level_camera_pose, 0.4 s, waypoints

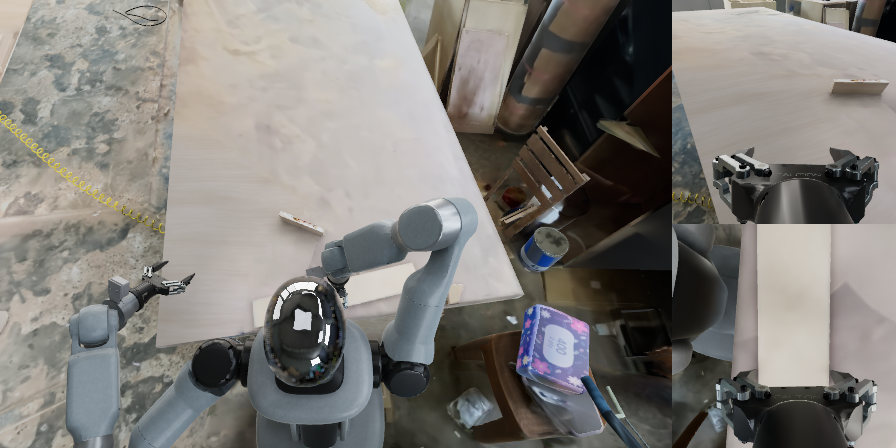R 22 1175 347, 1 100 -2, -24 2 97, 101. L -470 1057 394, 35 59 73, 91 -3 -42, 101. Camera 1996, 1 89 46, 100 -1 0
R505794337501600498476502597101 L382764349535559573591497458101

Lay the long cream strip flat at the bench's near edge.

R506795337502600499477502597075
